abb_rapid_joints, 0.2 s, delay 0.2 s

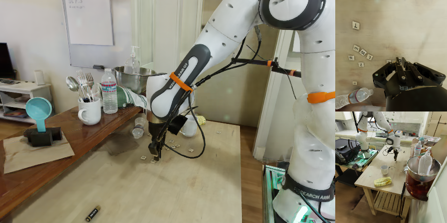R joints 15 17 -16 -133 10 149 -12, 515 -10 28, -1 1 -100, -6 100 1, 17. Camera 209 639 517, 36 -86 -37, -92 -40 4
MoveAbsJ [15.0,16.9,-15.6,-133.2,9.5,148.8,-12.4], vmax, fine, tool0;
g_MoveTo 17.2;

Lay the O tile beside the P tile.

MoveAbsJ [15.3,16.4,-15.3,-135.5,8.9,151.4,-12.3], vmax, fine, tool0;
g_MoveTo 6.8;
